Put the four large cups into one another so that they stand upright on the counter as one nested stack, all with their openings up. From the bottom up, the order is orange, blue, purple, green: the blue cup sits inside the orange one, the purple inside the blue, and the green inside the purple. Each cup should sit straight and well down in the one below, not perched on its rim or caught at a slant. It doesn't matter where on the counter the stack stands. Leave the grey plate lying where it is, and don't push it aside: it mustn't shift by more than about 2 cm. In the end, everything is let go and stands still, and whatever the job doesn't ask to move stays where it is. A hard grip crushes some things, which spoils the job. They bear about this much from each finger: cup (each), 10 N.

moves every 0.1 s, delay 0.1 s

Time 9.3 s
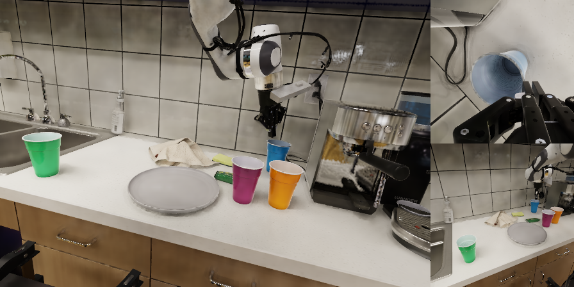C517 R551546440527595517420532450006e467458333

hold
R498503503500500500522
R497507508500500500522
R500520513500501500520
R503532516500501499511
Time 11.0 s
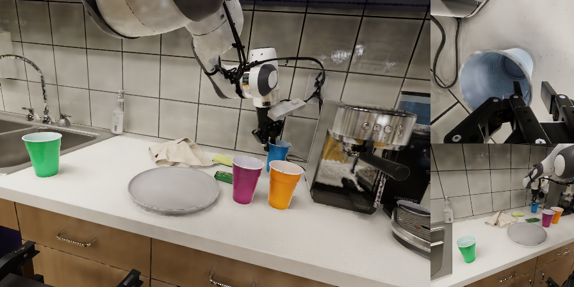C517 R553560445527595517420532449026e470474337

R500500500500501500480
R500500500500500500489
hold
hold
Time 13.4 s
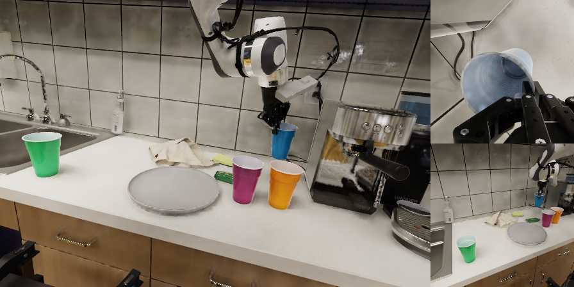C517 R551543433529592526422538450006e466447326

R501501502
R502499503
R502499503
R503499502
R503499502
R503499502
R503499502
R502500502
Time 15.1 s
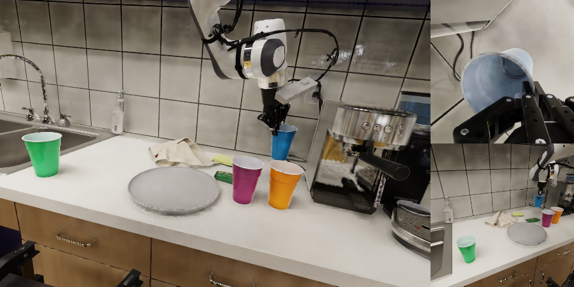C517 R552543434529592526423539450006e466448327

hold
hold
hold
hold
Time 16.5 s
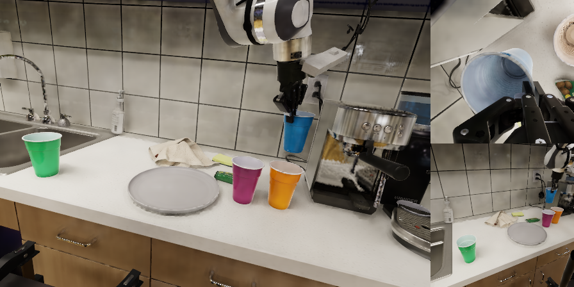C517 R552524400525594524431535437006e460425305

R466508437497492501500
R472511455499493501500
R479507474501495500500
R485503486502496499500
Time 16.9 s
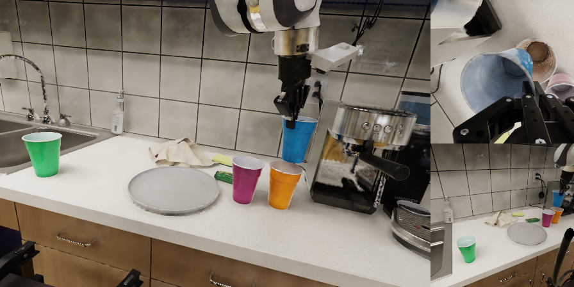C517 R546527385521595521433530433006e456419296

R489499492502496498500
R490497495502496498500
R491496495502496498500
R492496496502496498500
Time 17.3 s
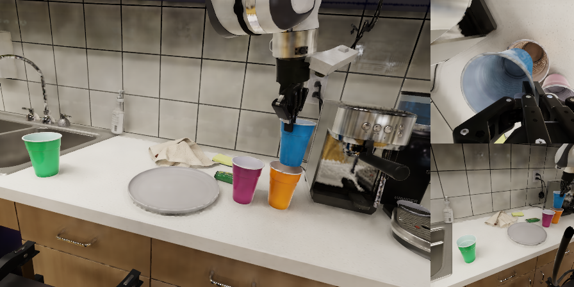C517 R545528385522595522433531432006e455418294

R493497495501497499500
R495498495
R497499497
hold
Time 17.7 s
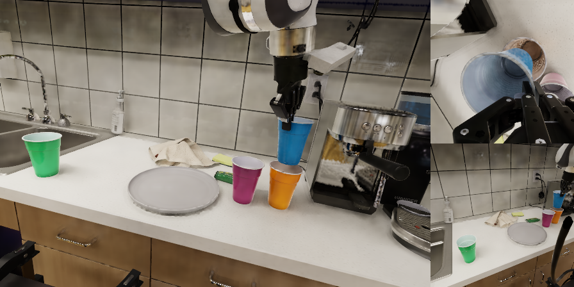C517 R543527383522595524435532431006e454417293

hold
R501501502
R502501502
R502501502
R502501502
R502501502
R502501502
R502501502
R502501502
R502508501
R501514500
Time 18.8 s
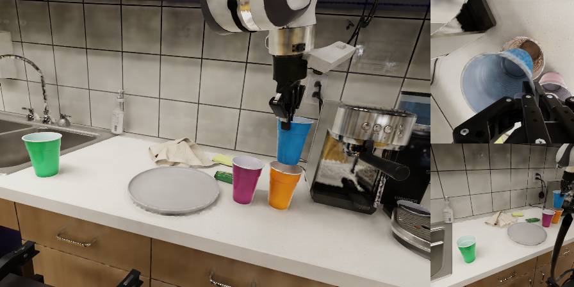C517 R542527383522595524436532431006e454417293

R501532499
R501547498
R500556497
R499559497
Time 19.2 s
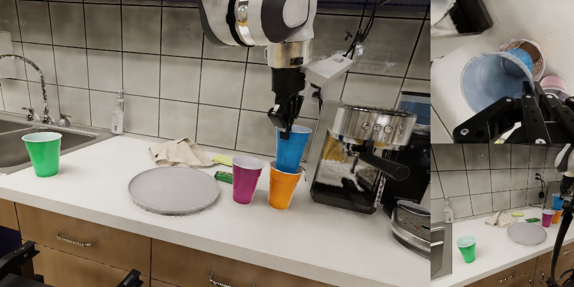C517 R543537383522595523435532431006e457419296

R499550498
R500540499
R500527500
R500518500
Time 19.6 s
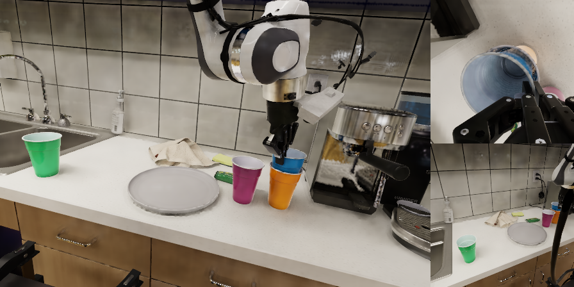C517 R543552382522595523435531431006e462423302

R500509500
R500503500
R499503500
R499503500
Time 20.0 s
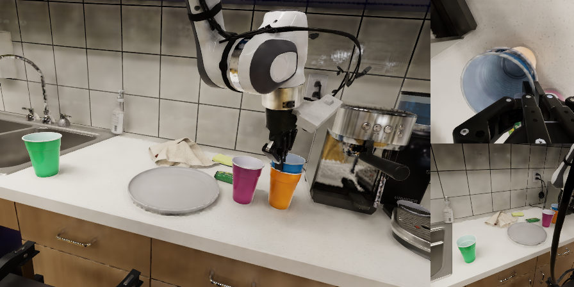C517 R543553382522595523435532431006e463425303

R499503500
R499503499
R498502499
R498502499
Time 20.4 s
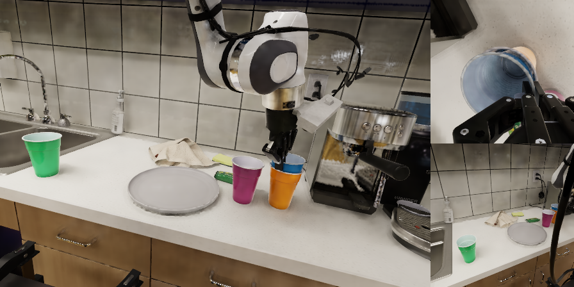C517 R543553383522595524435532431006e463425303

R498502499
R498502499
R498502499
R499502499
R499502499
R499502499500500501522
R499502499500500501522
R497495498500500500520
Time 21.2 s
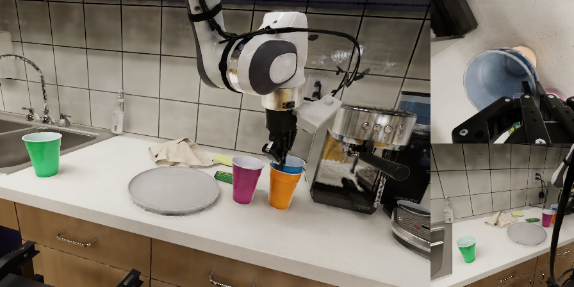C517 R543553383522594524436533431017e463425303

R494490495500500501511
R481482495
R469474495
R448473497
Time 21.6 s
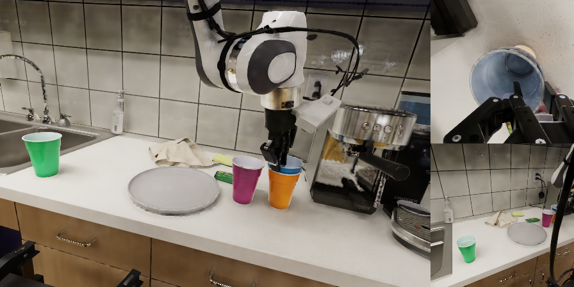C517 R540553383522595524436533430029e461423302

R432473500
R429479499
R435485497500503499500
R455490494500503498500
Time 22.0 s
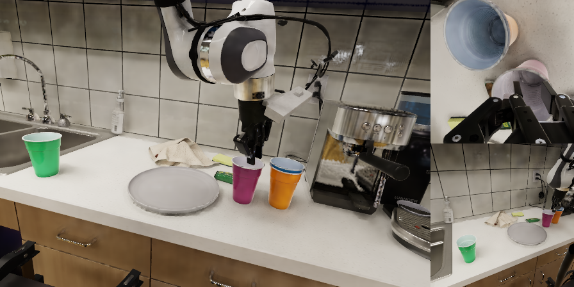C517 R521551385520595524437531429029e454419299

R472492493500503498500
R488491494501503498500
R498488495501503498500
R502487497501503499500
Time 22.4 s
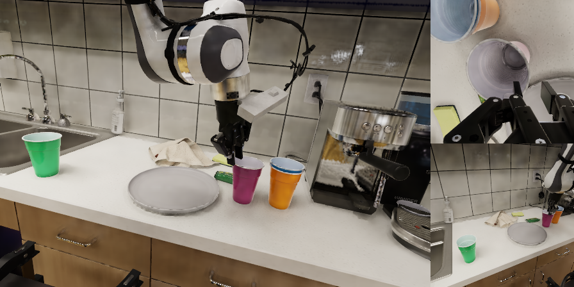C517 R513552384520595523437531429029e451418298

R503485498501503499500
R502485499501503499500
R502485499501503499500
R501487499
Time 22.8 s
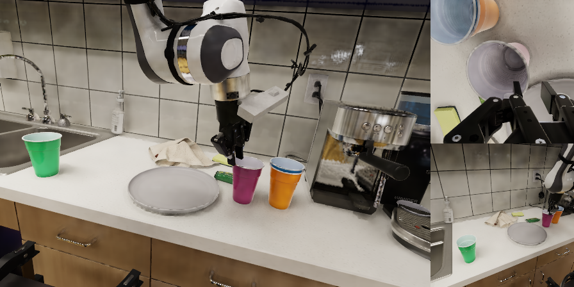C517 R514551384521595524436532430029e450417297

R499491498
R498496497
R498500497
R499502499
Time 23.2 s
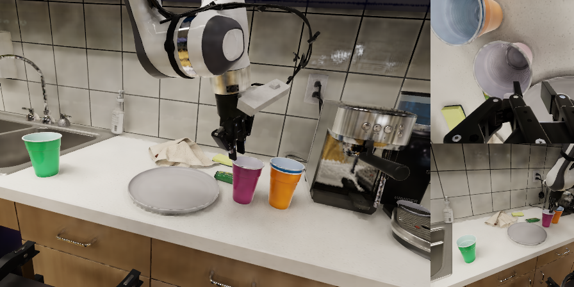C517 R514548383522595524435533431029e449416295

R500502500
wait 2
R501501501
R501501501
R501501501
R501501501
R501501501
R501501501
R503509501
R505516500
R508526502
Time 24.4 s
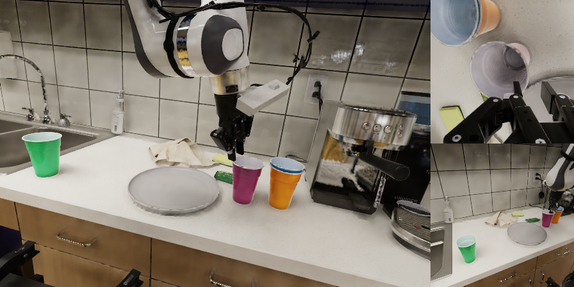C517 R513549382522595523435531431029e450417296

R511533505
R512531508
R512527510
R510517511
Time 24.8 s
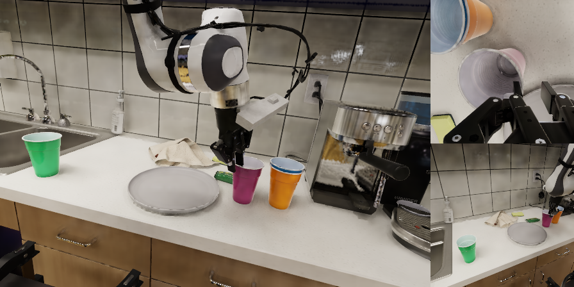C517 R514558382522595521435530431029e452419301

R508509510
R506503509503499500500
R505500508503499500500
R504500507503499500500
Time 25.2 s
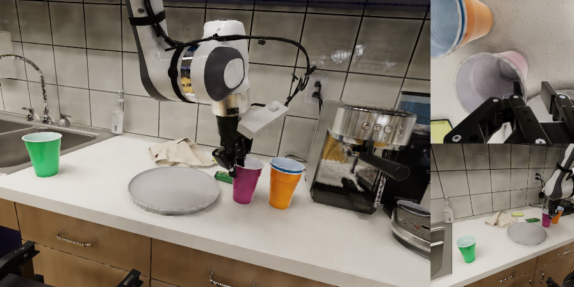C517 R515560383522595521435530431029e454421303

R504500506
R503501504502499499478
R503501503501499499478
R501501502500499500480
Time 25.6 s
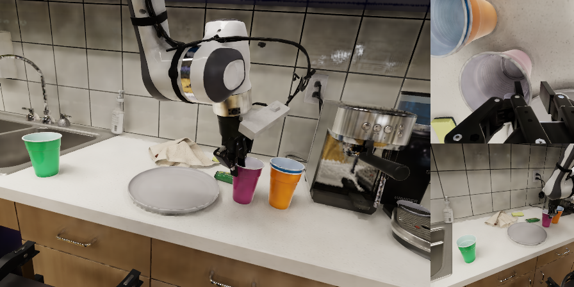C517 R516560384522595524435532431017e454421304

R501500501500500500490
hold
hold
R500492499
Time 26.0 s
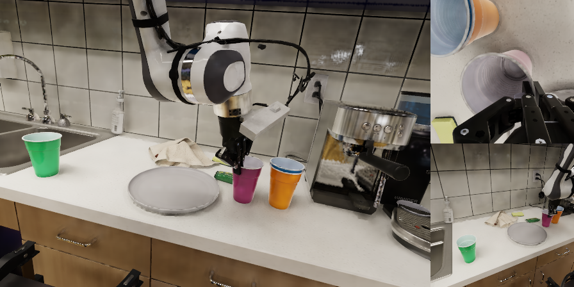C517 R517560385522595524435533431006e454421303

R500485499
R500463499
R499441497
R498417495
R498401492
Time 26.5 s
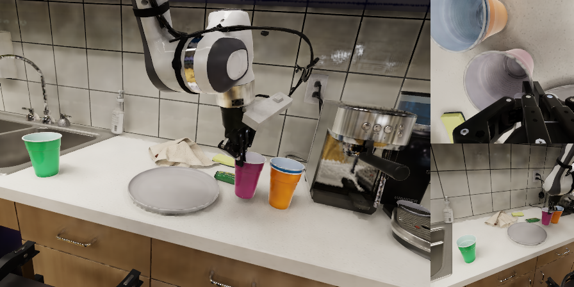C517 R518549387522594525435533432006e451418298

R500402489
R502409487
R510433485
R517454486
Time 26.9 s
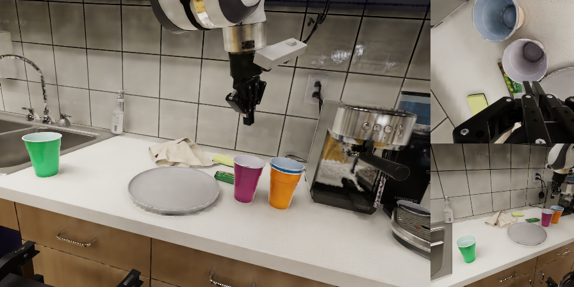C517 R520521387522594526435534432006e445412285

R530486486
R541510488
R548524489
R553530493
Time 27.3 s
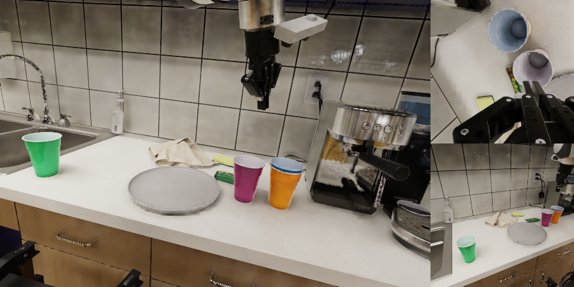C517 R529518383522594525435533431006e445412284

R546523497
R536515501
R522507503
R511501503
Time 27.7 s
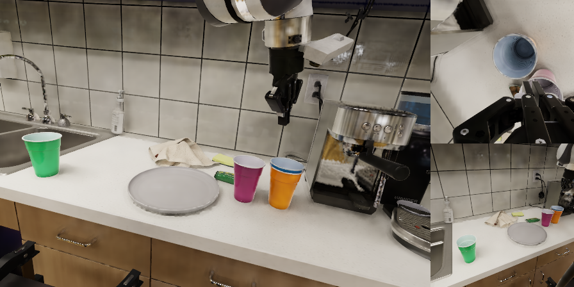C517 R541524381522595524435532431006e451415290

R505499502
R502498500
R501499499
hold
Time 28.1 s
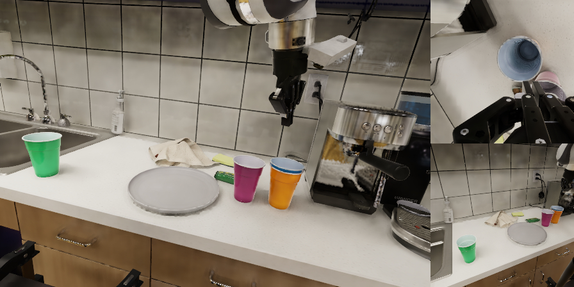C517 R542524382522595524435533431006e452415291

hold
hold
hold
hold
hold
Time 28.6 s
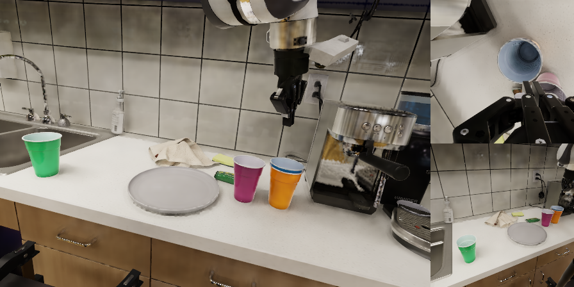C517 R542524382522595524435533431006e452415291

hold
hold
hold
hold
